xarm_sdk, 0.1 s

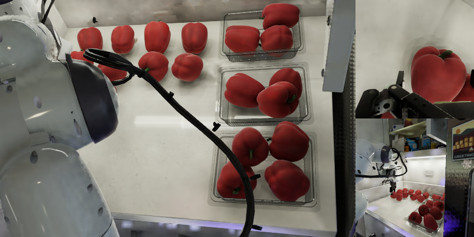R 665 304 60, 7 11 -99, 94 32 11, 87. Camera -34 -200 848, 57 18 -80, 1 -98 -21
arm.set_servo_cartesian([665.0, 303.9, 59.9, 173.9, -4.4, 109.5])
arm.set_gripper_position(850)

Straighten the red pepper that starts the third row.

arm.set_servo_cartesian([682.5, 313.7, 25.3, 173.2, -4.4, 110.7])
